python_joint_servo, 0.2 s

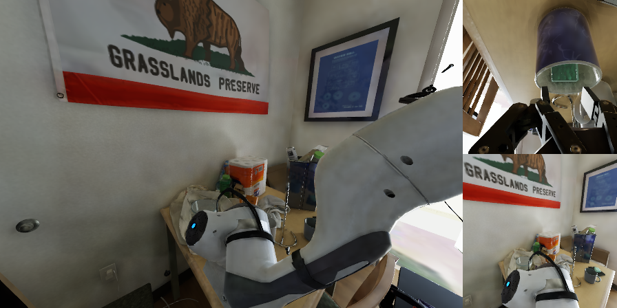R joints 61 42 -26 -98 -16 110 135, 506 251 112, -1 -65 -76, 100 0 -1, 44. Camera 259 574 591, 77 -60 -22, -61 -79 2
arm.servo_j([1.064, 0.725, -0.453, -1.718, -0.271, 1.917, 2.349])
arm.gripper.move(0.044)

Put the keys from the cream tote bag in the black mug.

arm.servo_j([1.060, 0.667, -0.468, -1.691, -0.277, 1.904, 2.309])
